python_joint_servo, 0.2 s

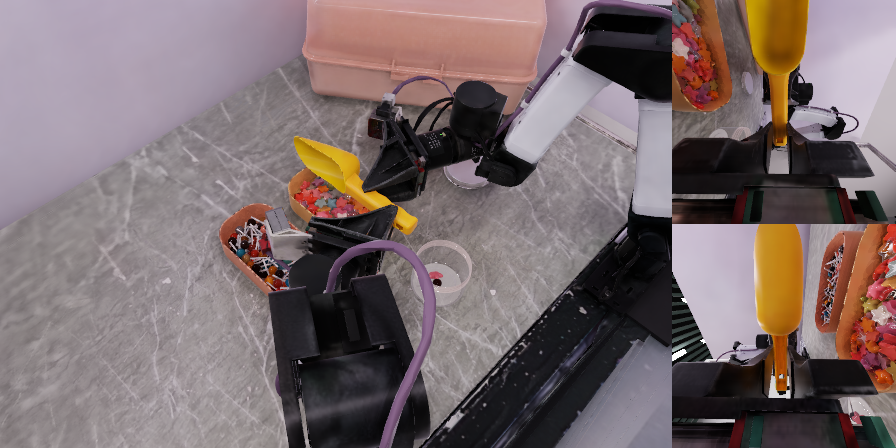R joints 21 112 36 75 -46 90, 320 -23 142, 39 92 0, 0 0 -100, 23. L joints -32 105 25 79 31 -90, 270 -4 142, 46 -89 -1, 0 -1 100, 22. Camera -4 345 742, 42 -40 -81, -68 -73 0
right.servo_j([0.371, 1.947, 0.620, 1.312, -0.797, 1.567])
right.gripper.move(0.023)
left.servo_j([-0.562, 1.827, 0.441, 1.373, 0.535, -1.566])
left.gripper.move(0.022)

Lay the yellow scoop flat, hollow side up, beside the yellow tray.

right.servo_j([0.371, 1.941, 0.620, 1.308, -0.797, 1.567])
right.gripper.move(0.050)
left.servo_j([-0.562, 1.828, 0.439, 1.370, 0.535, -1.567])
left.gripper.move(0.000)
